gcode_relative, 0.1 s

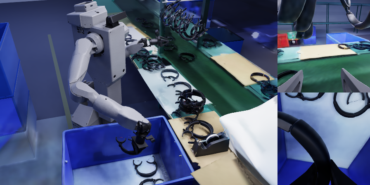R 635 -469 -43, -14 -16 -98, 88 -47 -4, 19. L 296 495 287, 78 63 6, 63 -78 0, 57. Camera 1239 -1330 1128, -47 68 -56, 83 56 0

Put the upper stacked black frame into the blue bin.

T1 G91 G1 X-11.0 Y-11.9 Z-21.2 A0.1 B-0.2 C-2.0 S0.0
T2 G91 G1 X0.0 Y0.0 Z0.0 A0.0 B0.0 C0.0 S57.5
